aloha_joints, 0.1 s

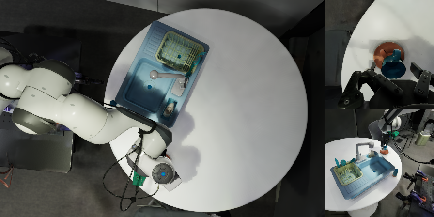R joints -5 39 -20 -103 18 137 -31, 592 -257 64, -3 1 -100, 6 100 0, 84. Camera 591 -130 1516, 0 7 -100, 100 7 0
[-0.089, 0.673, -0.344, -1.794, 0.319, 2.390, -0.533, 1.00]

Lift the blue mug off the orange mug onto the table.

[-0.097, 0.692, -0.327, -1.798, 0.336, 2.443, -0.557, 1.00]
